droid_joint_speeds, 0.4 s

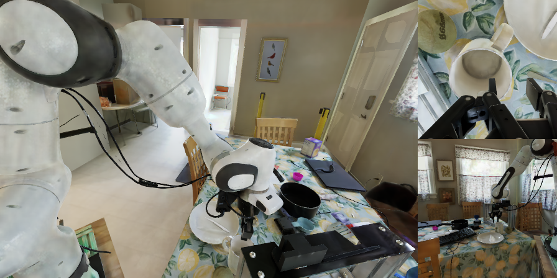R joints -20 12 -3 -133 1 145 27, 481 -209 124, 0 0 -100, 77 64 0, 41. Camera 101 -419 650, 61 68 -40, 76 -65 5

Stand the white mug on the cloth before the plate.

[0.00, 0.08, 0.01, -0.01, 0.01, 0.09, 0.00, 0.54]
